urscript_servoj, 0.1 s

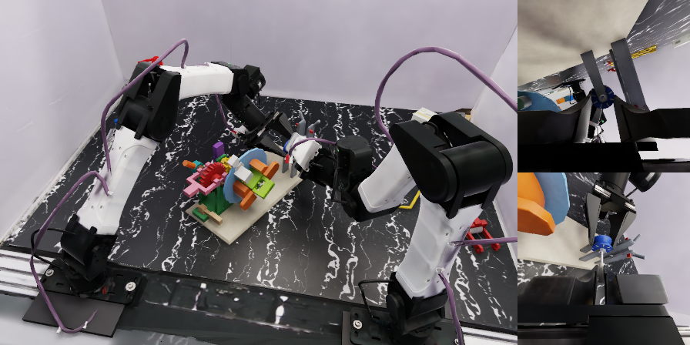R joints 29 95 25 56 -15 -49, 356 -89 98, 69 68 -23, 60 -38 70, 11. L joints -24 140 118 -56 46 -82, 395 -34 95, -16 -73 -67, 81 -48 33, 43. Camera -351 -97 716, 71 13 -69, 18 -98 0
servoj([0.5121, 1.6526, 0.4331, 0.9759, -0.2635, -0.8580]) # right
rq_move(223) # right
servoj([-0.4181, 2.4382, 2.0519, -0.9753, 0.8111, -1.4228]) # left
rq_move(132) # left

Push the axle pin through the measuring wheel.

servoj([0.5300, 1.6768, 0.4692, 0.9668, -0.2513, -0.8568]) # right
rq_move(255) # right
rq_move(255) # left
